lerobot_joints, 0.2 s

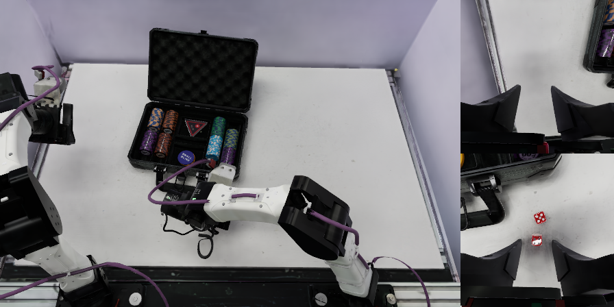R joints 67 121 84 -50 39 85, 222 36 24, 60 -19 -78, -32 -95 -2, 55. L joints 24 96 80 -44 17 25, 374 436 151, 56 -7 -83, -11 -99 1, 57. Camera -164 9 954, 52 -1 -85, 0 -100 1
{"right_j1.pos": 67.3, "right_j2.pos": 120.9, "right_j3.pos": 84.1, "right_j4.pos": -49.8, "right_j5.pos": 38.7, "right_j6.pos": 85.4, "right_grip.pos": 60, "left_j1.pos": 24.0, "left_j2.pos": 95.9, "left_j3.pos": 80.0, "left_j4.pos": -43.9, "left_j5.pos": 17.0, "left_j6.pos": 25.4, "left_grip.pos": 63}

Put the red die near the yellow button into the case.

{"right_j1.pos": 67.2, "right_j2.pos": 121.0, "right_j3.pos": 84.2, "right_j4.pos": -50.6, "right_j5.pos": 39.8, "right_j6.pos": 85.4, "right_grip.pos": 59, "left_j1.pos": 24.0, "left_j2.pos": 95.9, "left_j3.pos": 80.0, "left_j4.pos": -43.9, "left_j5.pos": 17.0, "left_j6.pos": 25.4, "left_grip.pos": 62}
